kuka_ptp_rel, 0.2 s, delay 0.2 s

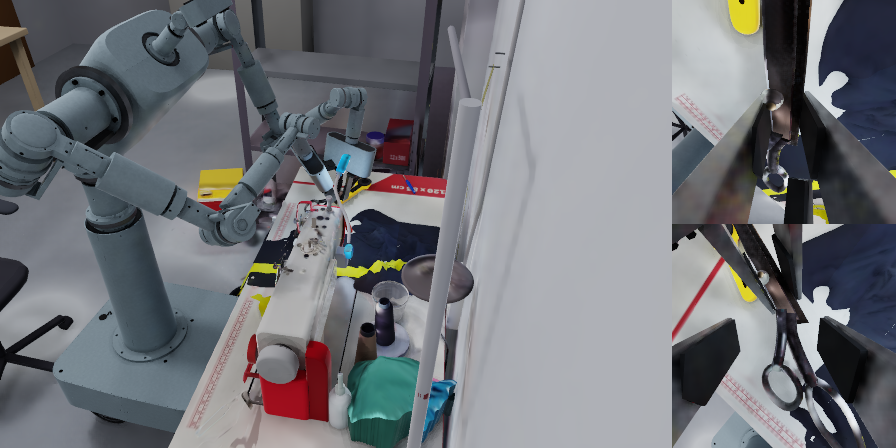R joints 3 110 26 -73 31 81 33, 384 227 115, 21 41 -89, 66 -73 -18, 64. L joints -156 -87 120 -111 -29 128 -115, 418 266 84, -13 -13 -98, 93 -35 -8, 22. Camera 737 -1015 955, -20 78 -60, 97 25 0

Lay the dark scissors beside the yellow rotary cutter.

R: PTP_REL {A1 -2.08, A2 -2.06, A3 -3.17, A4 -1.13, A5 -3.59, A6 -11.03, A7 -2.77}
L: PTP_REL {A1 5.90, A2 3.91, A3 -8.22, A4 -5.39, A5 -4.07, A6 -1.26, A7 3.96}
L: GRIP(0.0)
